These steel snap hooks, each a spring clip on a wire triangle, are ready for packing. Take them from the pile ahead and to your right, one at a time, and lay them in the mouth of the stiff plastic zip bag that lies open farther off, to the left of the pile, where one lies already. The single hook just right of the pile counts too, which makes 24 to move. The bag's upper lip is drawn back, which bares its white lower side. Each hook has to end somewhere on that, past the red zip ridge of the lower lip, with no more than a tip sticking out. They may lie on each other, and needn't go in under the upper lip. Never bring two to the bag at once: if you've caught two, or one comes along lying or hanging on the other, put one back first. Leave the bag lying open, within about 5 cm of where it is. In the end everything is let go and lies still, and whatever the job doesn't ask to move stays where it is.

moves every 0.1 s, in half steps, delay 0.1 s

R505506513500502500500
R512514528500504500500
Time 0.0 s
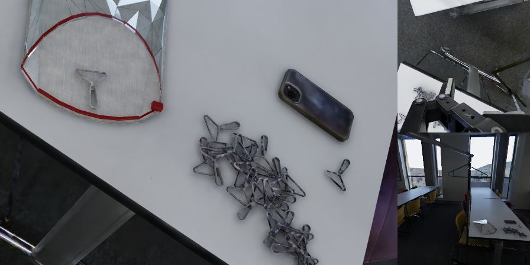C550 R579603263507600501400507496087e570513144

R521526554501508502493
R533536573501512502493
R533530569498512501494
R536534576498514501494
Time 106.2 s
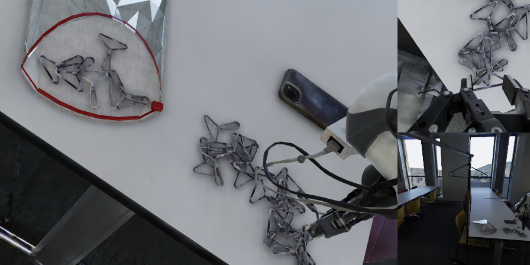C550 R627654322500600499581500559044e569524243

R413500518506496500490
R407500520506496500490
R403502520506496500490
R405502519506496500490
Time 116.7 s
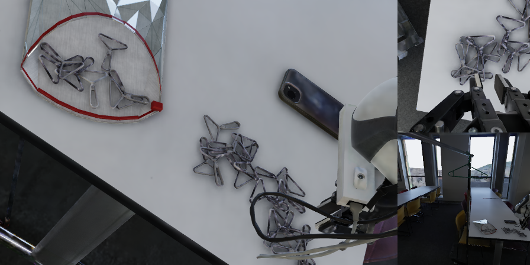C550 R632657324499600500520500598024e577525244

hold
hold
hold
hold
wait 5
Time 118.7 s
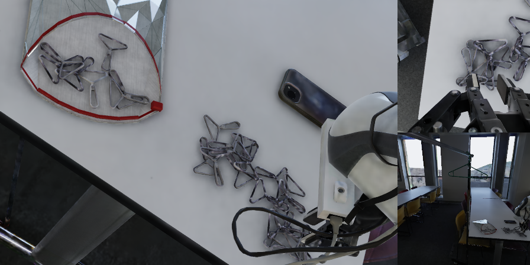C550 R631664322500600498521501598030e577528246

R503534520504506501500
R503534520504506501500
R503534520504506501500
R503532520505506502500
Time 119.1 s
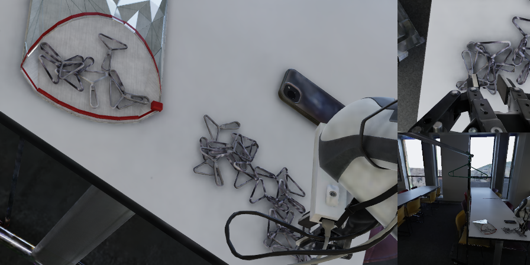C550 R630667322501600498521501598030e577529248

R503530520503506503500
R503528520503506503500
R506526521505504502500
R504524524505504502500
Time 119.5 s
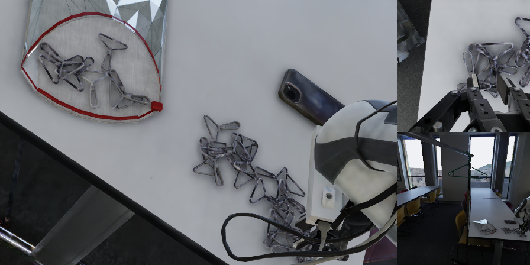C550 R630668321500600498521502598030e577530248

R506522523504504501500
R506522523504504501500
R506520523504504501500
R506520521505504502500
R505520520
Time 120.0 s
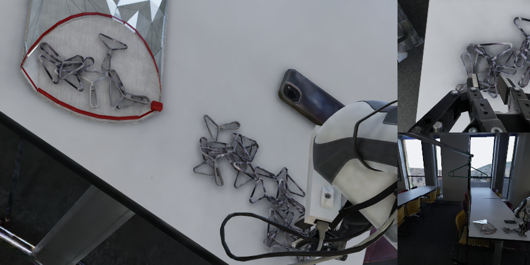C550 R630668322501600499522501598030e577530248

R505514513
R503508509
R501502504
hold
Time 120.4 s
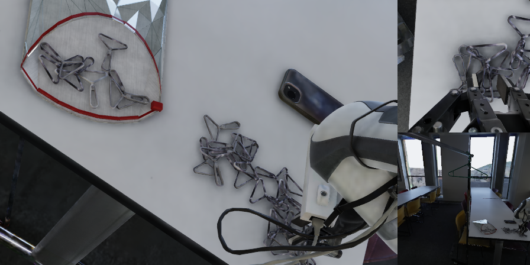C550 R631671324500600500524500597030e579533250

R497496499
R497496497
R497496497
R497496497
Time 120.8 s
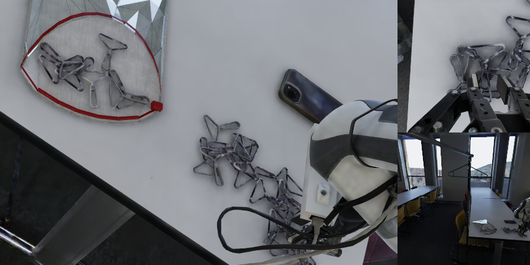C550 R631671325500600501523500597030e579533250

R497496497
R497496497
R497496497
R497496497
R497496497498500501470
R499496496498500501470
R497496497498500501474
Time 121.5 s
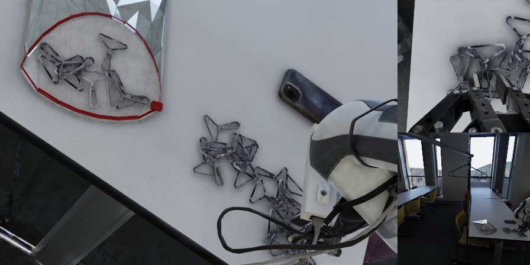C550 R631671325500600501523500597022e579533250

R497496497498500501484
R499496496498500501488
R499496496498500501488
R499498496498500501488
R499498496
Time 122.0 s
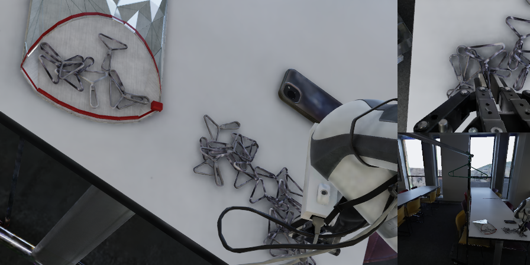C550 R631671325499600501523500597012e579533250

hold
hold
hold
R501490497
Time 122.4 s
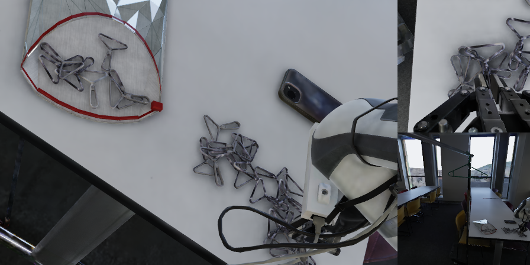C550 R631671325499600500523500597012e579532250

R501482497
R502462499
R501446497
R498428505
R494416513
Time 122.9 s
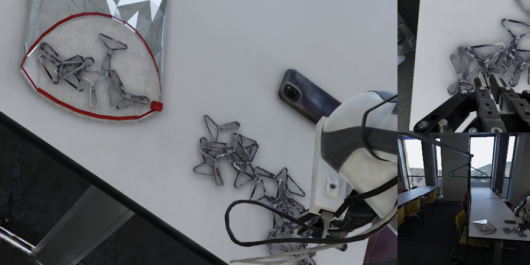C550 R631666325498600500523500597012e578530248

R487416524
R484422533
R490450527499504496490
R500476517498504494490
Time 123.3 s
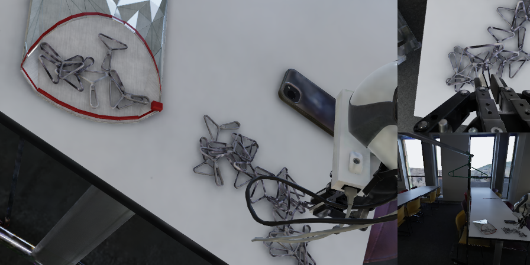C550 R628654329498600501521500598012e576525244

R506496506498504494490
R511506502496506495490
R511506502496506495490
R511506502498504494490
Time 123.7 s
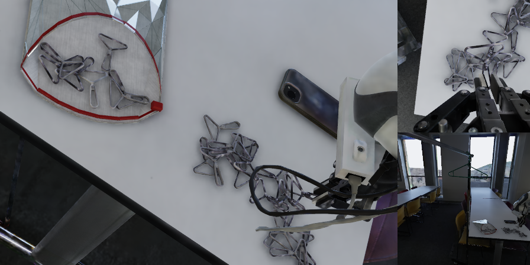C550 R627651330498600501522500598012e575524243

R508506506
R506506506
R505506507
R505506507
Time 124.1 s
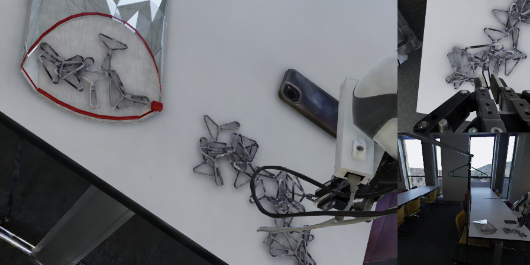C550 R628651329499600500523500597012e575524243

R505506507
R505504507
R504502505
R503500503
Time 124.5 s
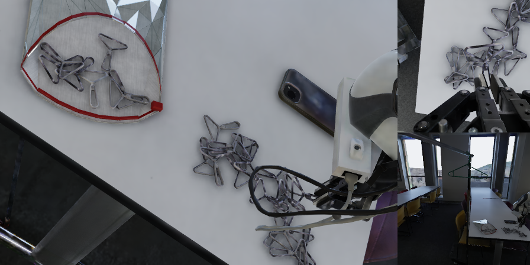C550 R628652330500600500523500597012e575525244

hold
hold
hold
hold
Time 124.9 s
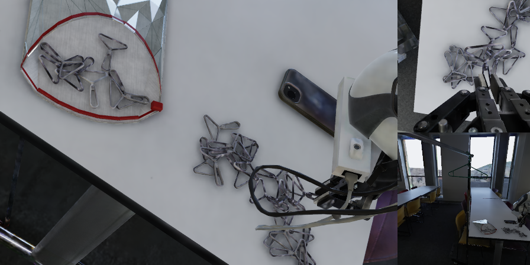C550 R628652330500600500523500597012e575525244

hold
R485500505501502502490
R471502513503502501490
R446502526507504502490
R422504538510506503490
R432506529510504503490
R425506529510506505490
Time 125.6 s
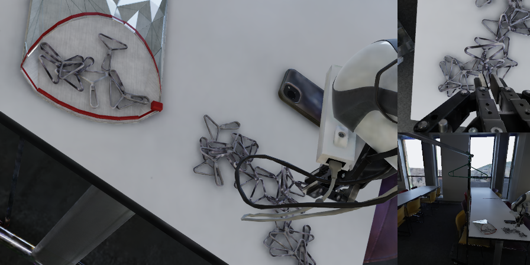C550 R623652334501600503524497597012e573525245

R423506529510508505490
R416506532513508506490
R407506537513508506490
R403506537513508506490
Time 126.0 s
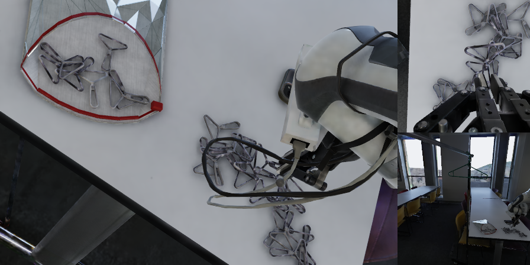C550 R612653340502600507526492596012e569525245

R403506539513510506490
R405506538513510506490
R408508539513510506490
R408510539513510506490
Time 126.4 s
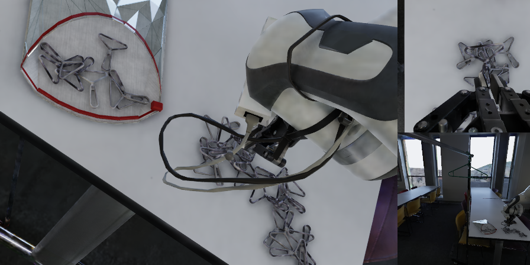C550 R598653347501599514529487595012e565526246

R408510539513510506490
R409510541513510506490
R409510543513508506490
R411510547513508508490
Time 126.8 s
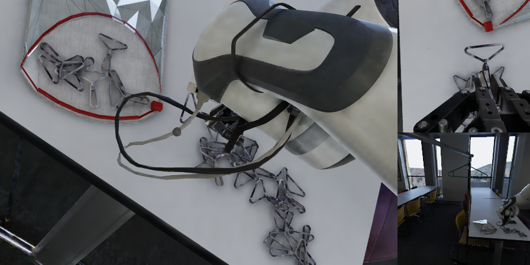C550 R585654353501598520532481593012e560527246

R412510551513510508490
R414510552513510506490
R416512556511510507490
R415516560511508507490
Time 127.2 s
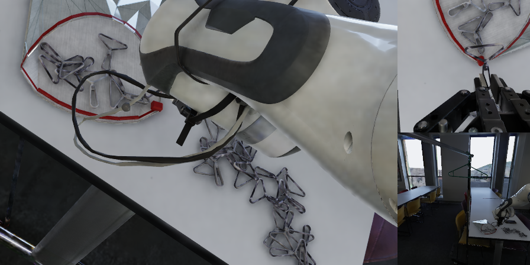C550 R573654358500597525535476591012e556529248

R417518564513508506490
R422526568511508507490
R425532569511508507490
R435534568509508507490
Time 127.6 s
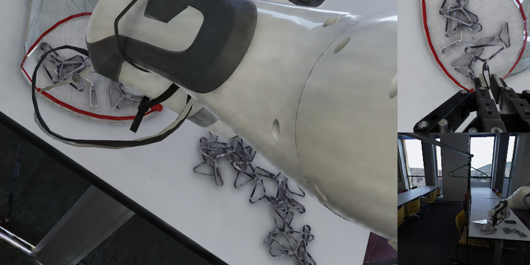C550 R560656367500595531537471588012e550535251

R455550563506506506490
R474564558504506505490
R488558551504504505490
R495548544502504506490
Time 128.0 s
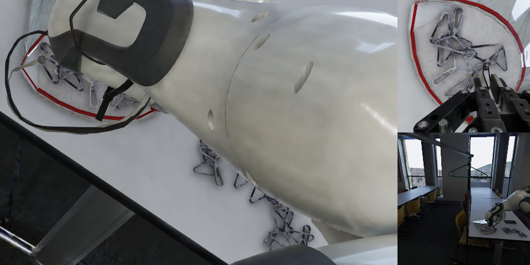C550 R553663374500594533539469587012e547542255

R497532533502504506490
R495520523503504508490
R495510515501504508490
R493506511501504508490
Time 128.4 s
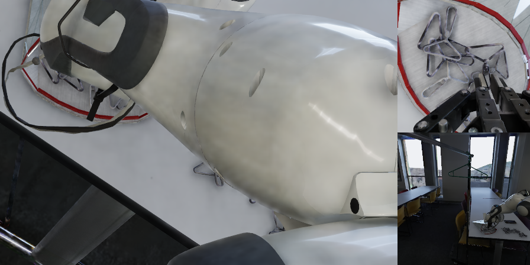C550 R553668378501594534539469587012e547548258

R493502509501504508514
R492500507500502506513
R493500505500502506513
R492500503500502506500
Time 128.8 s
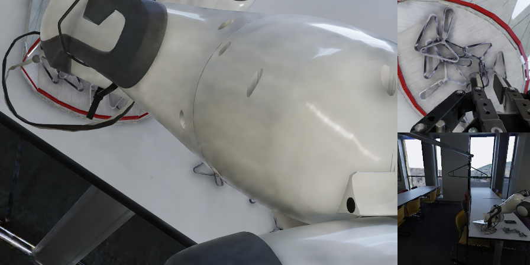C550 R553668379501594534539468586023e547549259

R493488498500502506500
R494476494500502506500
R497454480500502506500
R501432461498502507500
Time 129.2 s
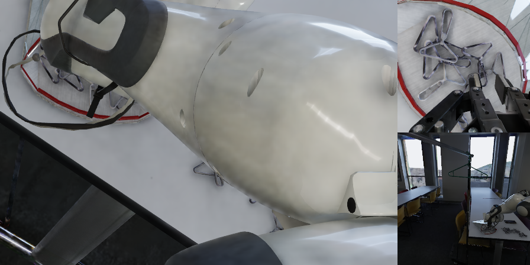C550 R553667379501594535539468586025e547548258

R523434439495498504500
R542442417491494503500
R555456404487490500500
R564468399485488501500
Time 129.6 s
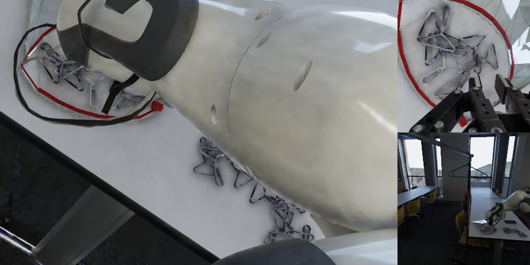C550 R557660376500594535539468586025e548542255

R568476399485486499500
R571480400485484499500
R569484403483482500500
R570484405484482502500
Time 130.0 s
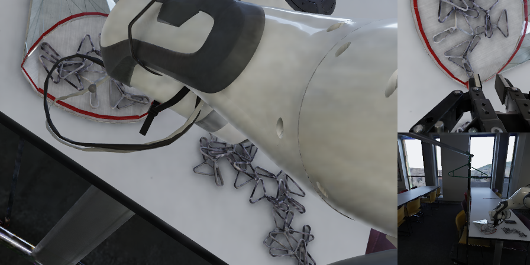C550 R567658367501595531535471589025e552535252

R570484409484482502500
R570484411485482501500
R566486413485480501500
R565486413485480501500
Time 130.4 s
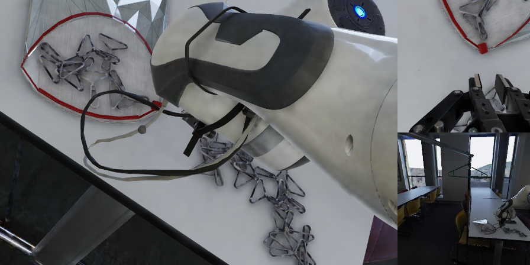C550 R581658356502597525529476593025e558530249

R565488415484480504500
R566486417484480504500
R567486419486482503500
R567486419486482503500
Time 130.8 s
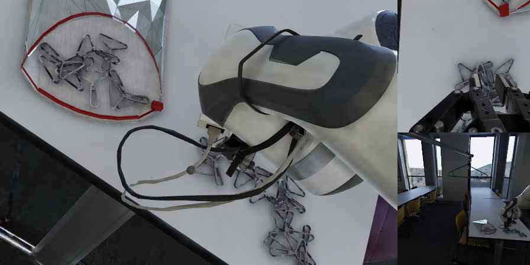C550 R592659348502598520523480595025e563527247

R565486420486482503500
R565486420486480503500
R565486421486480503500
R565486421487480505500
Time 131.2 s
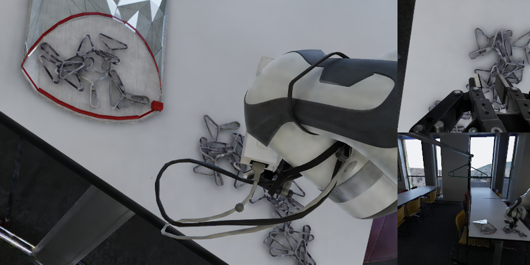C550 R606659339502599514515486598025e568525245

R565486421487482505500
R565486421487482505500
R564484424487482505500
R555484429489482504500
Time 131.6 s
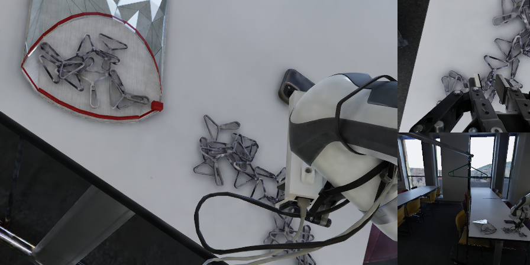C550 R619659330502600508509492599025e573524243

R535484445491486505500
R525486451491486505500
R518486455493488505500
R517486458493488505500
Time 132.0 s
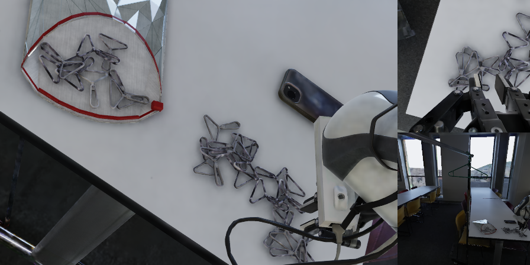C550 R627659324502600505504495600025e576523242

R516486460494490506500
R512486462494490506500
R506486468496490506500
R503484471496492506500
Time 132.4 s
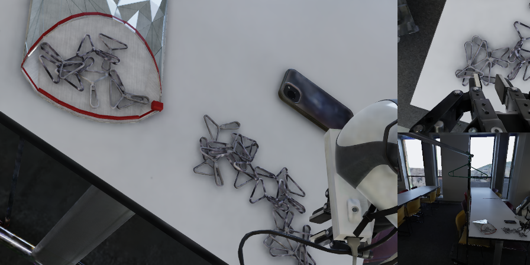C550 R631659321502600503502497600025e578523242

R501484472496492506500
R503484471496492506500
R504484471496492506500
R501484474496492506500
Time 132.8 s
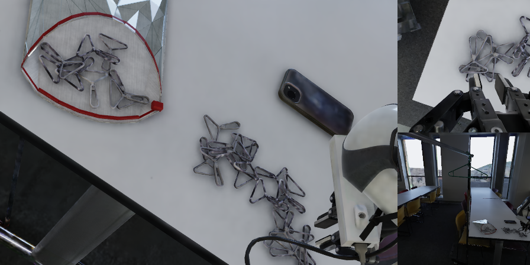C550 R633659319502600502501498600025e579523242

R496484478496492506500
R493484479498494505500
R489484483498494505500
R489484483498494505500
